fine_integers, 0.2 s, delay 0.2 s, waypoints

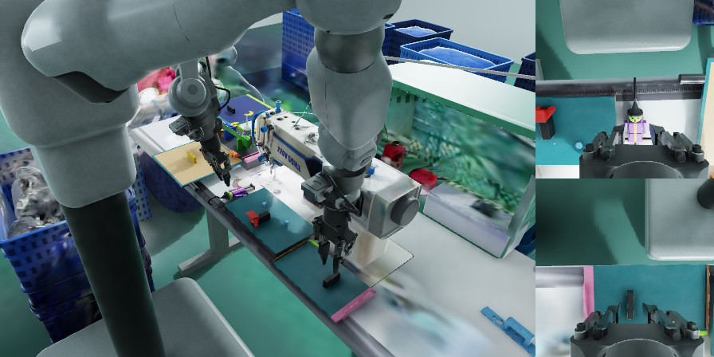R 338 -374 72, 0 -1 -100, -1 100 -1, 33. L 328 28 68, 24 0 -97, 2 100 1, 35. Camera -124 -763 711, 50 65 -58, 80 -61 0
33830,-37373,7158,181,-31388,200,3285,32783,2848,6770,264,29016,51,3541

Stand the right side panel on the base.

33550,-37411,6158,213,-31394,304,2238,33181,2545,4770,341,29023,43,3642
